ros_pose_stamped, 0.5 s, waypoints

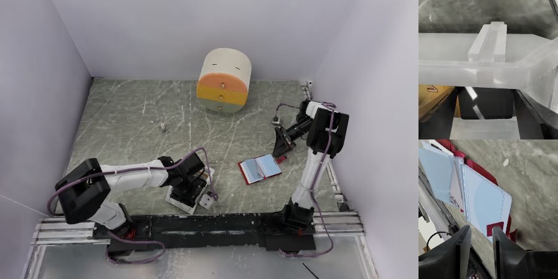R 289 -303 37, -27 74 -61, 21 -58 -79, 23. L 126 69 29, -9 -36 -93, -86 50 -11, 52. Camera -175 35 938, 51 -5 -86, -3 -100 4
right_pose: {position: {x: 0.2894, y: -0.3028, z: 0.0372}, orientation: {x: -0.885, y: -0.154, z: 0.076, w: 0.434}}
right_gripper: {position: 0.0231}
left_pose: {position: {x: 0.1259, y: 0.0692, z: 0.0290}, orientation: {x: 0.480, y: -0.857, z: 0.137, w: 0.127}}
left_gripper: {position: 0.0521}

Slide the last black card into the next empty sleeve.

right_pose: {position: {x: 0.2891, y: -0.3029, z: 0.0370}, orientation: {x: -0.885, y: -0.154, z: 0.076, w: 0.433}}
right_gripper: {position: 0.0240}
left_pose: {position: {x: 0.1254, y: 0.0723, z: 0.0375}, orientation: {x: 0.483, y: -0.856, z: 0.137, w: 0.121}}
left_gripper: {position: 0.0532}
